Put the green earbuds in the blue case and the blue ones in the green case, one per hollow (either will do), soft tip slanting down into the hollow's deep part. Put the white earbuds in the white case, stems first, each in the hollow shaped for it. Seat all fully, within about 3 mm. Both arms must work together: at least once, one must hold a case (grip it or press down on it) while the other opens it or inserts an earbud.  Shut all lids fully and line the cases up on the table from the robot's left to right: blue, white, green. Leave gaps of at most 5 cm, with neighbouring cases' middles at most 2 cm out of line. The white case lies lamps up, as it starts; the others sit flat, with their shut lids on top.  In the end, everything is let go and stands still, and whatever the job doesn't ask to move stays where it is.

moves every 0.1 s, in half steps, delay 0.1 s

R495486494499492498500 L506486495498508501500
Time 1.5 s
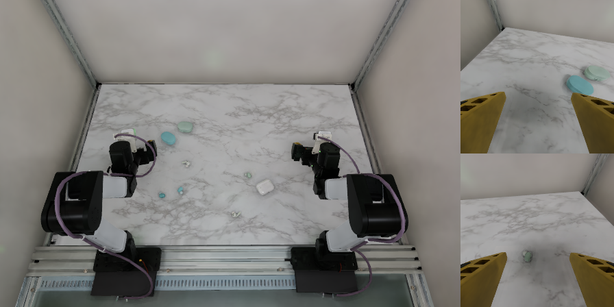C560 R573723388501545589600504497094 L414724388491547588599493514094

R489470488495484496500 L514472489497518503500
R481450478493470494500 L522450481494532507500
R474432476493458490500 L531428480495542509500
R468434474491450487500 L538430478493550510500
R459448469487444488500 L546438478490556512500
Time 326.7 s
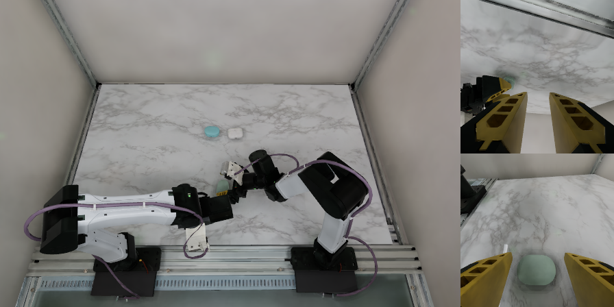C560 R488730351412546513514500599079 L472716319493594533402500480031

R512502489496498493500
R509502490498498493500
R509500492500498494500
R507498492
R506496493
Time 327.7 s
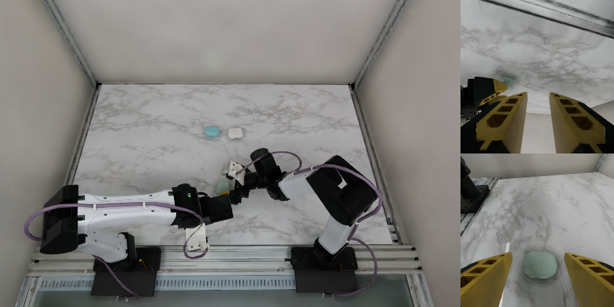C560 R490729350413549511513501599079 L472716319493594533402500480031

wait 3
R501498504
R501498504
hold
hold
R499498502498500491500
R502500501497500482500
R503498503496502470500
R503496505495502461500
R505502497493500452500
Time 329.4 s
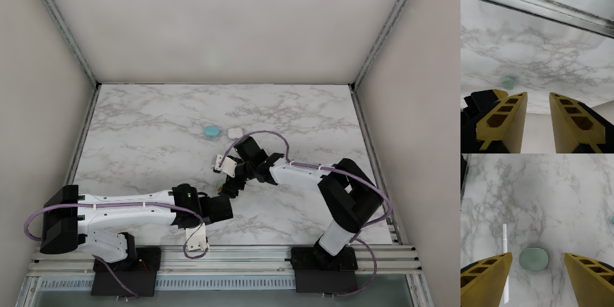C560 R489726352434574512516498599079 L472716319493594533402500480031

R531542480482502439500
R531544478482502441500
R533540478484502447500
R528532481486502454500
R526528483488502463500
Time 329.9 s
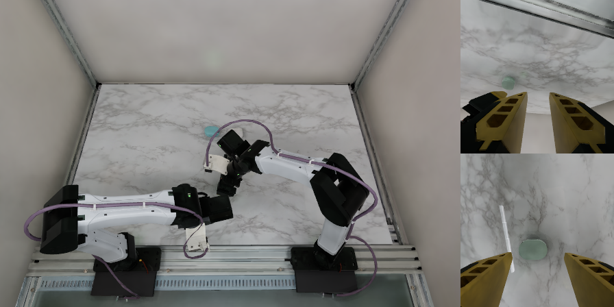C560 R491726352460591509516498599079 L472716319493594533402500480031

R520526483487502471500
R517526484490502478500
R511524484490502483500
R506522485491500487500
R501522488493500490500
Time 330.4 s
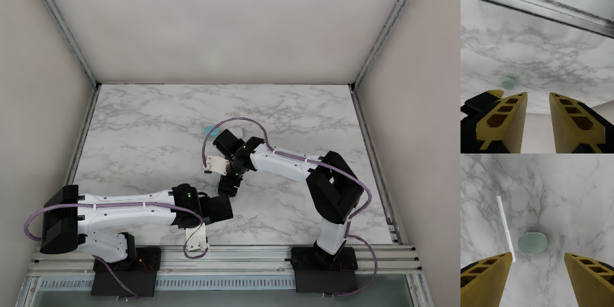C560 R494727352470595507517498599079 L472716319493594533402500480031

R503518490494502492500
R504510495495502494500
hold
hold
hold
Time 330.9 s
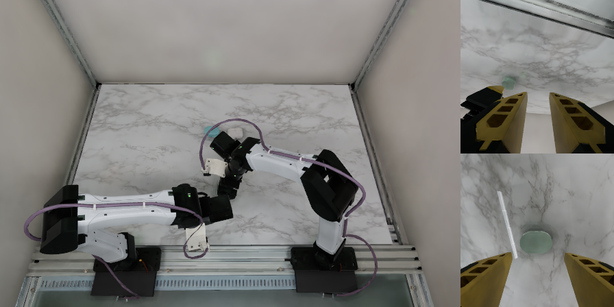C560 R494729350474596504516500599079 L472716319493594533402500480031

hold
hold
R494516498
R490532497
R488540497501498498500
R488542499
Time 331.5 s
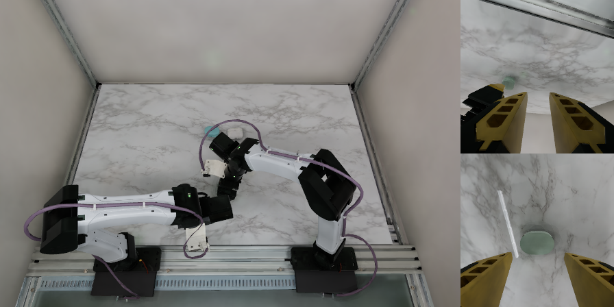C560 R494731350475597503517501599079 L472716319493594533402500480031

R487538502502498501495
R488534505503500503495
R489532503503500503494
R491528504503500505494
R493522502503500503494
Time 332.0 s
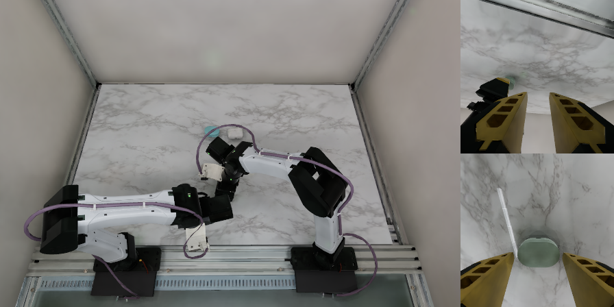C560 R492737350477597502516502599072 L472716319493594533402500480031

R496518501503500503495
R498514499
R498512499
R498512499
R498512499
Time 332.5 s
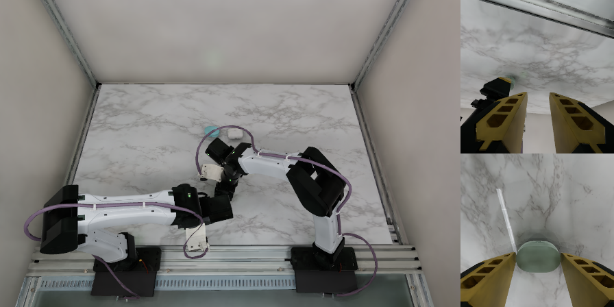C560 R492738350477597503516501599066 L472716319493594533402500480031

R498510499501500502495
R498506499501500502495
R498502501501500502494
R500500500500500500494
R500498500500500500494
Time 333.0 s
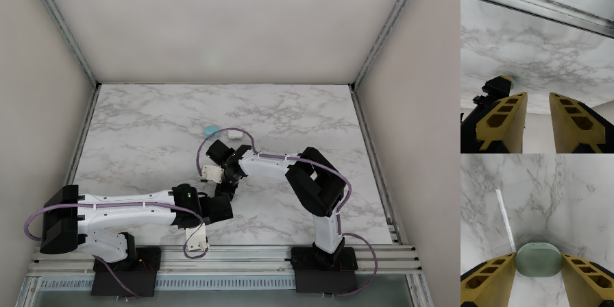C560 R492740350476597503516501599061 L472716319493594533402500480031

R500498500500500500494
R500498500500500500495
R500498500500500500495
R500490500500500500507
R502484501
R500464500
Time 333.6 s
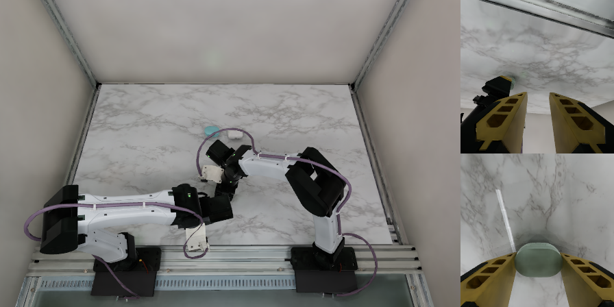C560 R492740350476597504516501599060 L472716319493594533402500480031

R500446500
R499448502
R498452501
R500458500
R500460500
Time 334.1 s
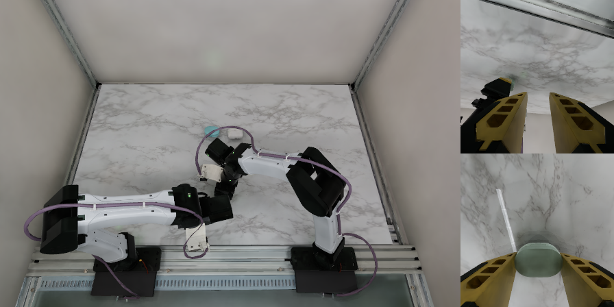C560 R492738350477597503516501599060 L472716319493594533402500480031

R499460502
R497458503
R496462505
R496472505
R500490500
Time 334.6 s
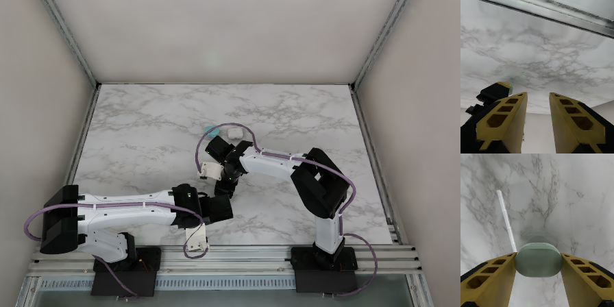C560 R491734350475597504516500599060 L472716319493594533402500480031

R503502497
R502506499
R502506501
R500504500
R500504500
R500504500
R500504500
R500504500
R500504500
R500504500
R509504513500508500500
R517504526500518500500
R530504546498532499500
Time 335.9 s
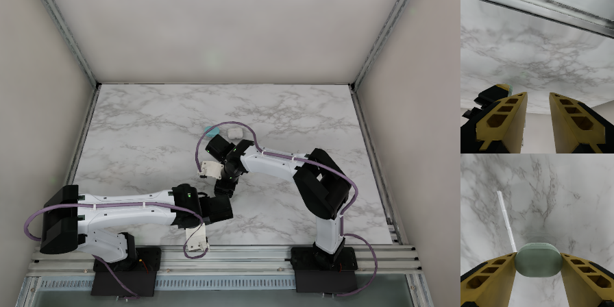C560 R491733350475597504517500599060 L472716319493594533402500480031

R542502564498542499500
R549502577500552500500
R547502580500554500500
R543500581500554500500
R541500583502554501500
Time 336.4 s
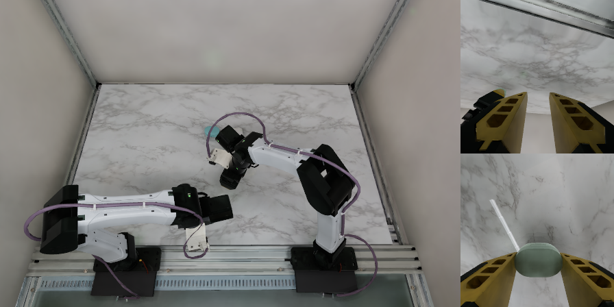C560 R499733359478597509539501592060 L472716319493594533402500480031

R543508581500556500500
R548516579497556497500
R550518579497556497500
R550514579497556497500
R553514576497556497500
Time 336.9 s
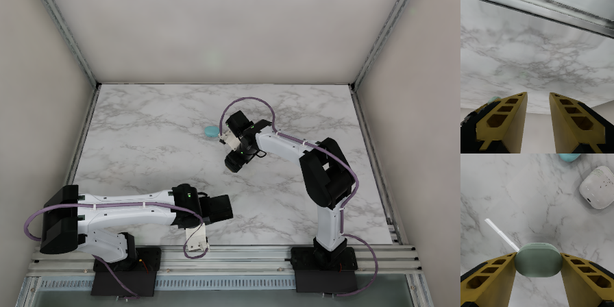C560 R506731375480596518569500573060 L472716319493594533402500480031

R553514576497556497500
R556518573495556496500
R558520571495556496500
R558520571495556496500
R559520569495558496500
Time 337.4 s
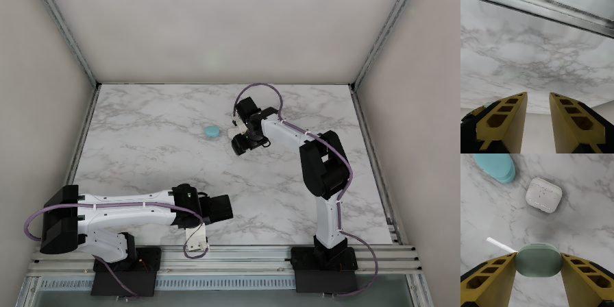C560 R514730390486596524588501547060 L472716319493594533402500480031

R559518569493556496500
R560520565493556496500
R557522556493550496500
R555524547493546494500
R548528537492540493500
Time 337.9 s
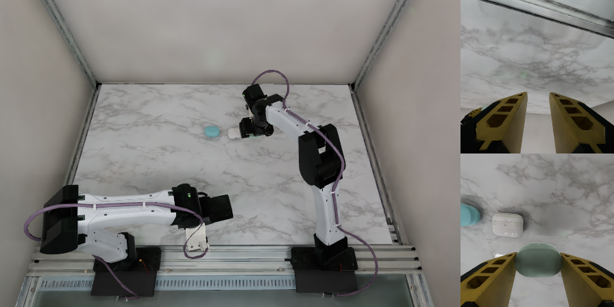C560 R522729403493596528598502517060 L472716319493594533402500480031

R542530533492534493500
R538540521493526494500
R534548512493520494500
R527554506493514494500
R524562503493510494500
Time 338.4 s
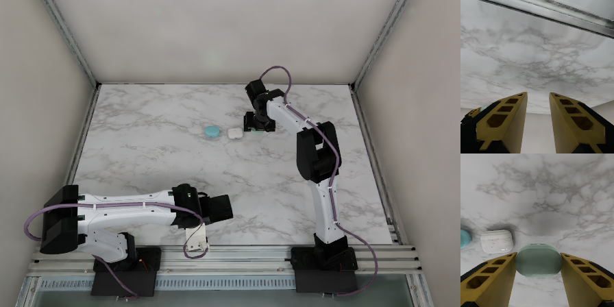C560 R526730408497596528600502503060 L472716319493594533402500480031

R524566503493508494500
R524566505495506494500
R521558508497506497500
R520548510497506497500
R520540510499506498500
